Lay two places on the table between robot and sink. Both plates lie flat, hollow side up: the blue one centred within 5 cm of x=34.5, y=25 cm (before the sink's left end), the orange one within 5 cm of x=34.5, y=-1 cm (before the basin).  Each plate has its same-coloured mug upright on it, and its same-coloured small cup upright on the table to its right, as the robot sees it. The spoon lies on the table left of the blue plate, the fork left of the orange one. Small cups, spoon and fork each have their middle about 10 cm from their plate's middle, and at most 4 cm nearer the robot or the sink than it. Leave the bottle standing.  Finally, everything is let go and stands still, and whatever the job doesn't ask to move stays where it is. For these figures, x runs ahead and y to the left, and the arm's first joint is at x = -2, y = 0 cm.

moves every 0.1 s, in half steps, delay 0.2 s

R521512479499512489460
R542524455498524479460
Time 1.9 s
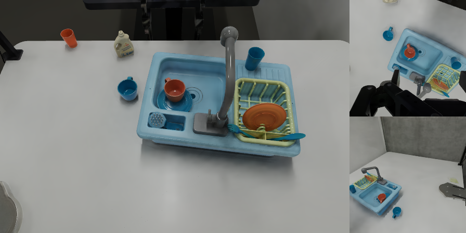C562 R507531384491597478594516530088e495458517

R574534423493548459460
R596538401490566444465
R603542393492578439474
R602544394496584437484
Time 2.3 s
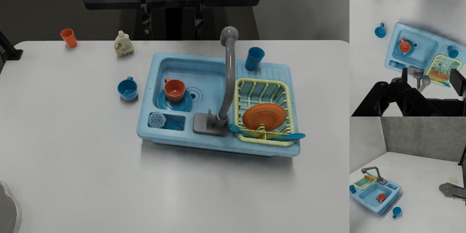C562 R513533378500597474599504516061e495455512

R593550400501590439493
R586556404504592440500
R578566406507594443500
R573574408508596445500
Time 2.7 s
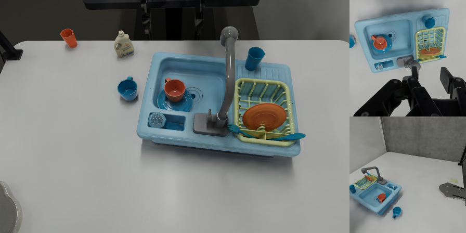C562 R526540363518593467593473475040e497448498

R568588408508598449500
R566598407508600454500
R559602413506592459500
R555602417505584464500
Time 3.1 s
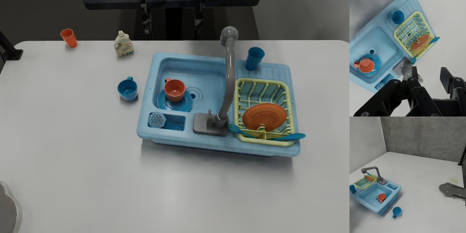C562 R535551352524587457560452436040e501444479

R548596425502568472500
R540588431500558478500
R533588432495552480500
R531590431494550483500
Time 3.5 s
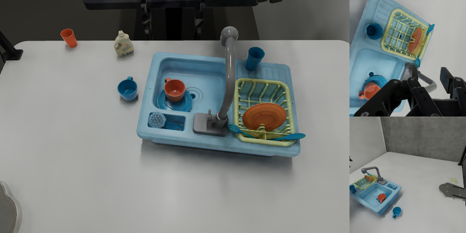C562 R542565343519584450522447418040e507444457

R535610422492548488500
R536632415491548491500
R534638414493536495500
R528640417496524497500
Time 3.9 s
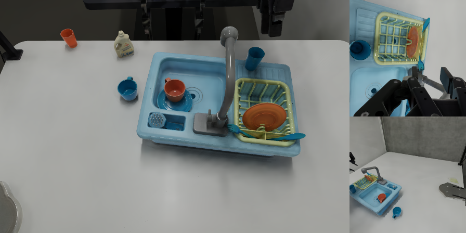C562 R546578336512581443498443418040e514451437

R517614427497514499500
R512584434497510499500
R510544448496506497500
R510516462496502497500
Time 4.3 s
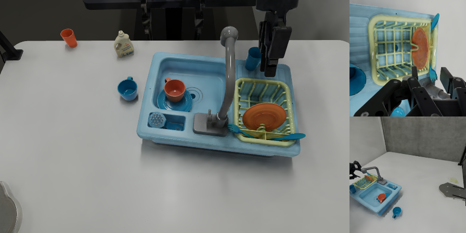C562 R550597328506581442489443419040e522464418

R509498473
R506490481
R504490485
R503492487
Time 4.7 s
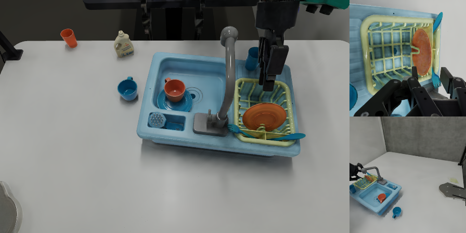C562 R551602324506581442487443419040e523470412

R502494490
R499498494
hold
hold
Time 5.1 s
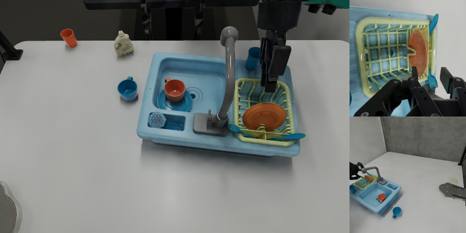C562 R551601322506580441487442420040e523470412

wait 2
R504516489
R508528476500502500500
R509538469
R507544465
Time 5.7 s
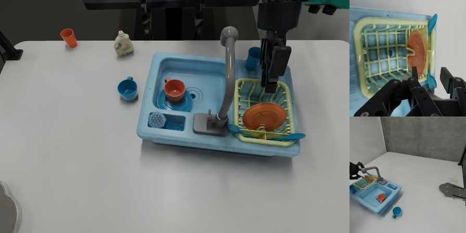C562 R551601322506580440487442420040e523471412

R508546467
R509544469
R509538473e525534483
R508532476e525530488
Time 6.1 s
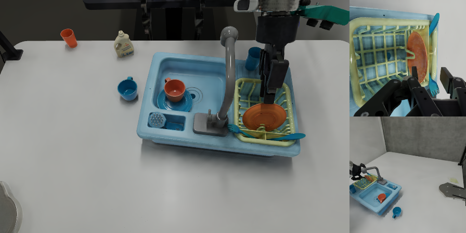C562 R552606318506580441486442420040e525475408

R508522485
R509514491
R509506496
R507504496
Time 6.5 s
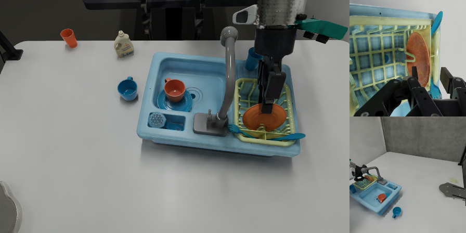C562 R552611315505580440486441420040e527479406

R508502498
R506504499
R507504501
R504504500
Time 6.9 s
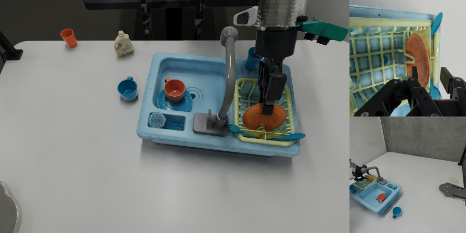C562 R552611314505580440486441420040e527480406

R501502502
hold
hold
hold
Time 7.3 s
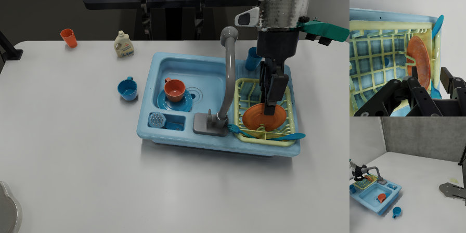C562 R553611314506580440486441420040e528480406

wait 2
R500500500500500500460
R500500500500500500460
R500500500500500500464
R500500500500500500473
R500500500500500500483
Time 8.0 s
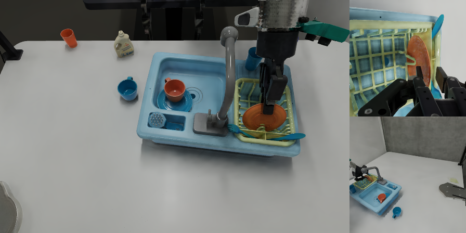C562 R553611314506580440486441420022e528480406

R500500500500500500492
hold
hold
hold
